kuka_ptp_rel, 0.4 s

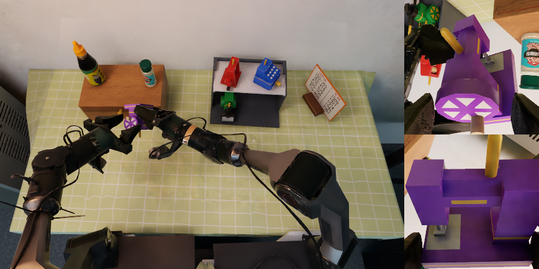R joints 48 120 -71 -13 -46 -114, 345 185 208, 51 86 0, -44 26 86, 76. L joints 16 62 -33 -74 47 -89, 294 224 232, 72 -50 -48, 53 84 -9, 53. Camera -13 19 861, 40 2 -91, 2 -100 -1

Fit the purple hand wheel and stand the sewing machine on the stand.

R: PTP_REL {A1 0.83, A2 -3.40, A3 10.93, A4 -4.33, A5 -4.38, A6 6.91}
R: GRIP(35.4)
L: PTP_REL {A1 2.56, A2 -0.03, A3 -4.05, A4 7.35, A5 7.59, A6 4.82}
L: GRIP(54.1)
